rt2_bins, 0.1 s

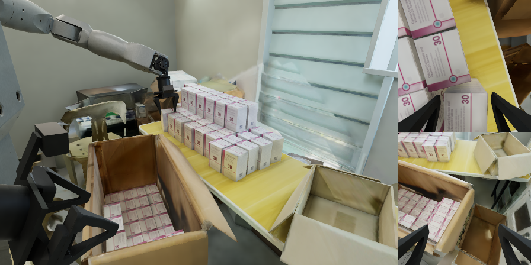R 350 -405 220, 76 37 -53, 44 -90 -1, 89. L 591 346 97, 1 -38 -93, -100 0 -1, 63. Camera 407 -699 457, 28 87 -40, 95 -30 0

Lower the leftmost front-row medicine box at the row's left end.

0 128 128 128 128 128 128 3 128 128 128 128 128 128 74
